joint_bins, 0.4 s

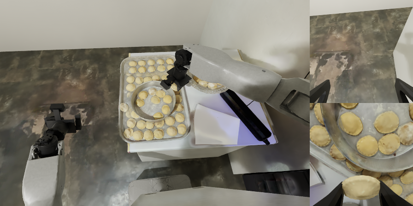R joints -53 -36 73 83 22 -9 80, 587 -109 149, -6 8 -99, 81 58 0, 45. L joints -23 17 14 -112 8 38 9, 477 413 145, 80 7 -60, -2 -99 -13, 89. Torso joints -137. Base. Head -6 63. Camera 166 52 814, 45 -6 -89, -11 -99 1

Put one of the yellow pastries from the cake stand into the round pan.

136 154 131 138 132 79 127 123 128 128 128 128 128 128 128 252 128 128 128 128 128 128
